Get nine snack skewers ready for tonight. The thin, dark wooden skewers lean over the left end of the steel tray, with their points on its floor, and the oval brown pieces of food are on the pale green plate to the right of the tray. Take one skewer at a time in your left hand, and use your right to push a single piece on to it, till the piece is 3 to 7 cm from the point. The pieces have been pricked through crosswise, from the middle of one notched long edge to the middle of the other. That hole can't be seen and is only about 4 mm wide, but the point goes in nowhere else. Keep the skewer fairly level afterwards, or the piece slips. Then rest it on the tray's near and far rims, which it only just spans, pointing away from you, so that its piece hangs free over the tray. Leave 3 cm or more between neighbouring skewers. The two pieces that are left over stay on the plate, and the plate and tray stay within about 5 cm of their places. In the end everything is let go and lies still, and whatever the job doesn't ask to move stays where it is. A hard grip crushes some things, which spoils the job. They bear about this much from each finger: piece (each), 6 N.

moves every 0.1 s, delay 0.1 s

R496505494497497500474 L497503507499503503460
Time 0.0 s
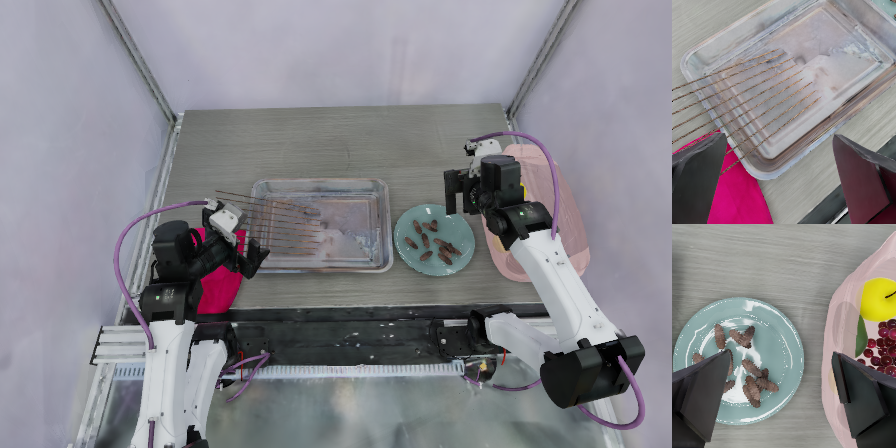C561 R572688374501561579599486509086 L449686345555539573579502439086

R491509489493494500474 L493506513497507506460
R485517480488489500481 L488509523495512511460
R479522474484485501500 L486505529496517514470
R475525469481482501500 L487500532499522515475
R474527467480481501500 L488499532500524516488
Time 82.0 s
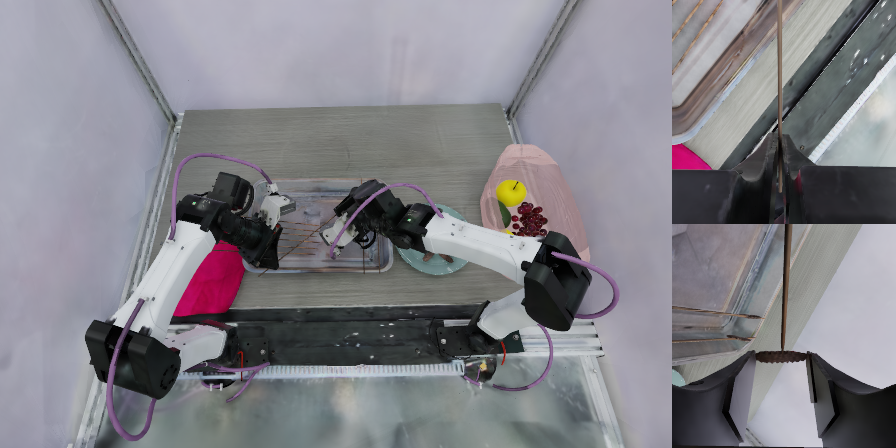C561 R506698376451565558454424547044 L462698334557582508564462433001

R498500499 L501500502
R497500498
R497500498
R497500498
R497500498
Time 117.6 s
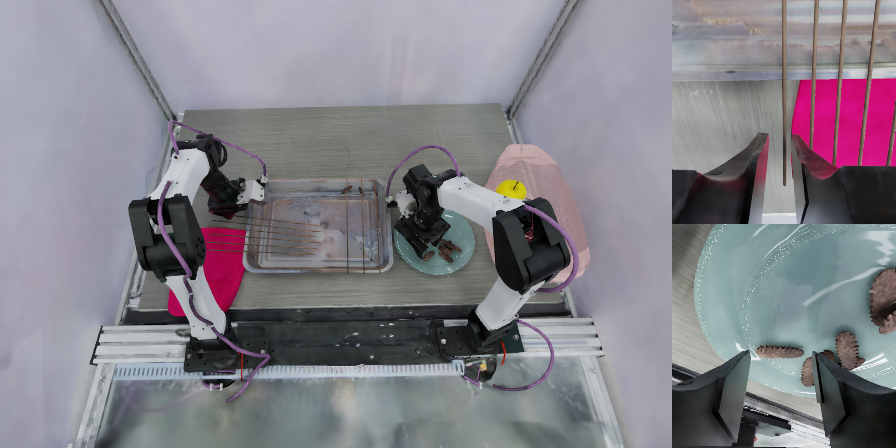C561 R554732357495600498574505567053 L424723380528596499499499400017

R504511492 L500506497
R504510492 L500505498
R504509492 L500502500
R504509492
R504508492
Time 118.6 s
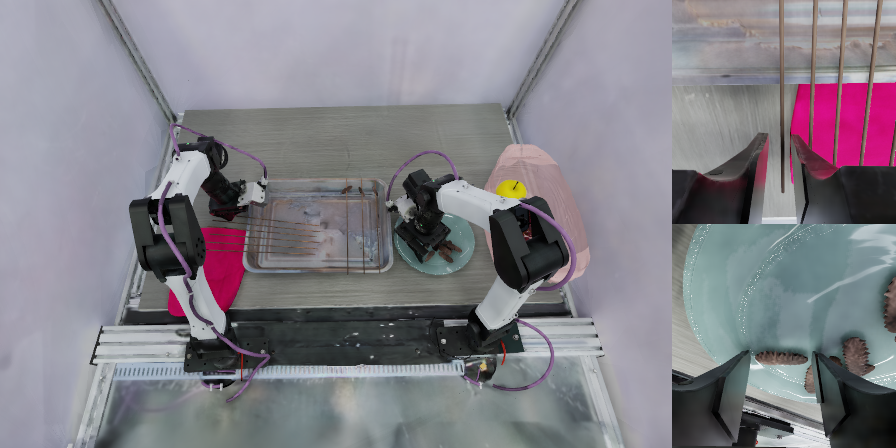C561 R555735355496600496574506567053 L424725379528596498499499400017

R500501500500500500488 L500500499500499500482
R500501500500500500491 L500500499500499500490
hold
hold
hold
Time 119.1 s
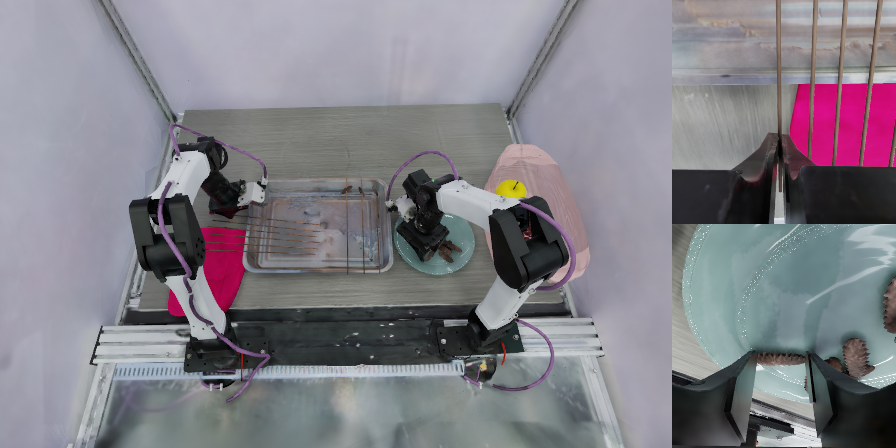C561 R555735355496600496574506567042 L424725379528596498500499400002

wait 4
R500493500 L499492500
R500486500 L498485499
R498477502502496500500 L497472496500498498499
R496469504505493501500 L497459493500495496499
R491463509510486501500 L499449488501490493499
R487460514514481502500 L503443483502486490499
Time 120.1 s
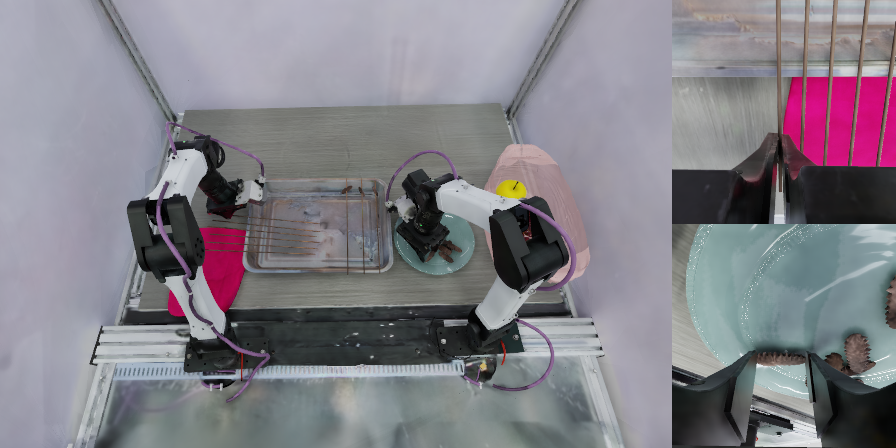C561 R555733355497600496573505568042 L423721378530596497503496400002

R485461516517478502500 L514451472499483489499
R485463517517477502500 L522460465497481488499
R490470515514482502500 L522474472496485490499
R490471515513482502500 L526484467493485490499
R490471517514483502500 L530489468493485491499
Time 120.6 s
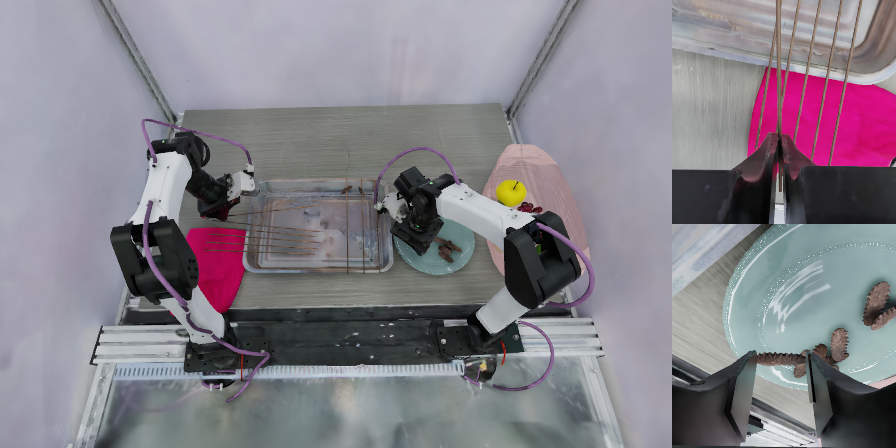C561 R551726357495600508556496583042 L426708369539592504522495403002

R488471517515483502500 L530491468493486491499
R486468519516482503500 L534486469495485491499
R485468520517482504500 L536483473496484491499
R485469520516482504500 L535486473496484492499
R485469520517482504500 L537486474495484491499
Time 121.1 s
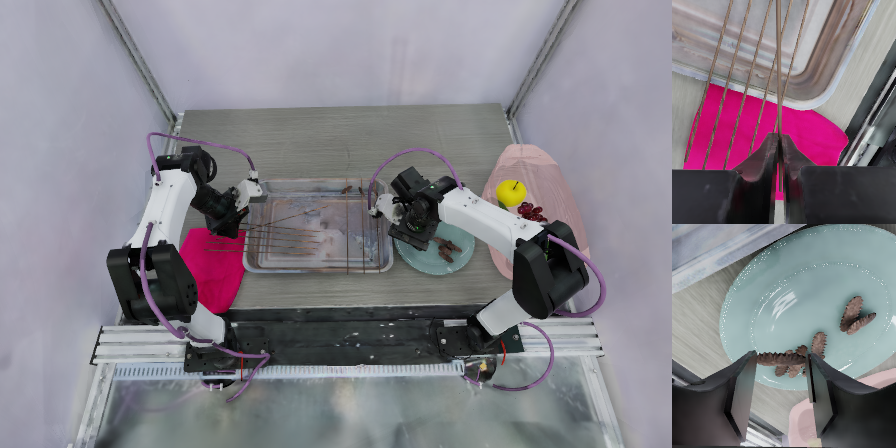C561 R548721359493598517539487591042 L435706355545589502538482409002

R484469519517482504500 L538485474495483491499
R485469519517482504500 L538485476495483491499
R485472518516482504500 L540484477495483491499
R486475517516482503500 L541483478495483491499
R486477516516482503500 L541484479495483490499
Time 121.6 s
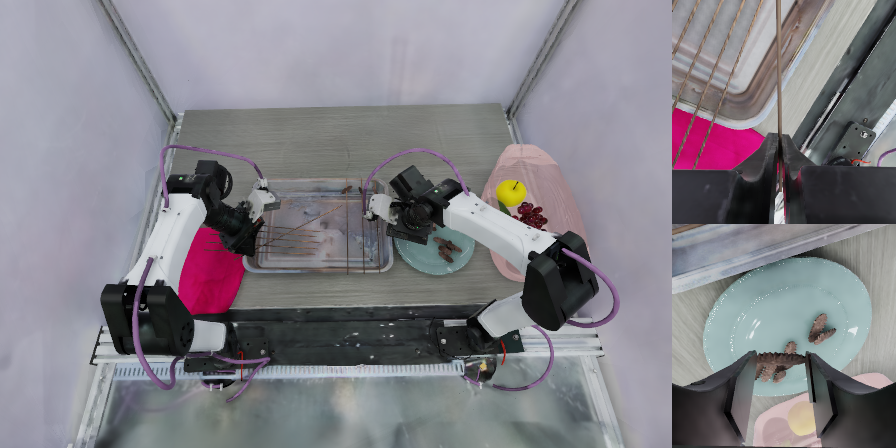C561 R544715363486595528521475594042 L448703343551586503553472420002

R484479515517479503500 L541484480495483490499
R483479516518477503500 L540483481495482490499
R481479517520475503500 L530485491497487493499
R479478519521474504500 L519488499499491494499
R478477519521473504500 L510492506500494496499
